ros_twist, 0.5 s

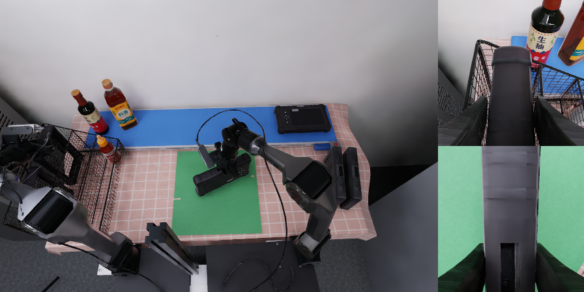R 265 -35 121, -4 17 -98, 91 41 4, 37. L 334 554 257, 77 0 -64, -1 -100 -1, 38. Camera -140 -20 965, 51 -1 -86, -5 -100 -2

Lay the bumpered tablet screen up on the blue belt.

right_twist: {linear: {x: -0.007, y: -0.007, z: 0.061}, angular: {x: 0.07, y: -0.10, z: -0.02}}
right_gripper: {position: 0.000}
left_twist: {linear: {x: 0.000, y: 0.000, z: 0.000}, angular: {x: 0.00, y: 0.00, z: 0.00}}
left_gripper: {position: 0.000}
